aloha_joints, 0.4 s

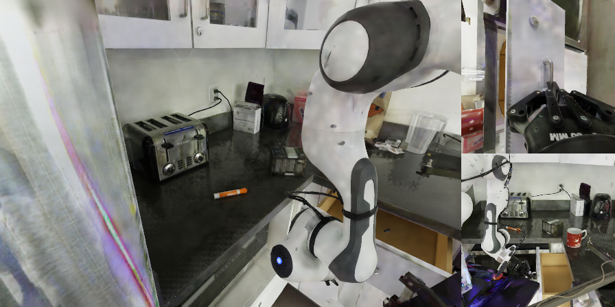R joints 4 58 -2 -127 -91 120 82, 360 -175 -126, 3 -87 -48, -23 47 -85, 9. Camera 82 364 478, 82 -35 -45, -39 -92 1
[0.074, 1.008, -0.029, -2.212, -1.596, 2.100, 1.424, 0.10]

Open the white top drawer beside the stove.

[0.096, 0.995, 0.010, -2.242, -1.559, 2.087, 1.444, 0.00]
